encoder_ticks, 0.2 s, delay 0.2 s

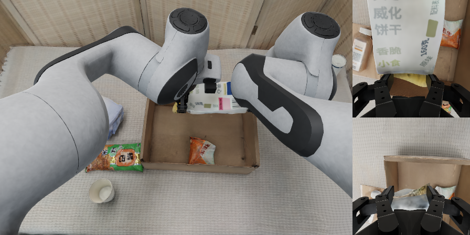R joints -10 6 9 -124 6 134 41, 572 -240 221, 9 9 -99, -100 1 -9, 55. L joints -8 20 -21 -106 12 126 10, 571 -34 214, 6 2 -100, -100 -1 -6, 55. Camera 215 -27 876, 41 1 -91, 2 -100 0
1935,2117,2155,641,2115,3576,2510,55,1954,2270,1812,840,2180,3483,2162,55

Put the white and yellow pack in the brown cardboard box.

1991,2256,2170,606,2079,3771,2624,55,1962,2364,1846,777,2209,3672,2202,55
